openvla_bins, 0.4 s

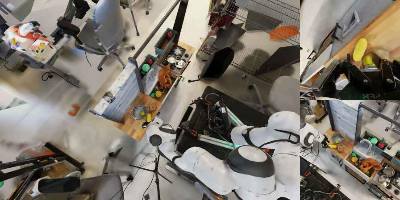R 2 177 958, -9 -13 99, -98 21 -6, 60. Camera 1152, 0 -27 -96

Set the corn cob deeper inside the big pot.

129 126 148 128 128 128 171
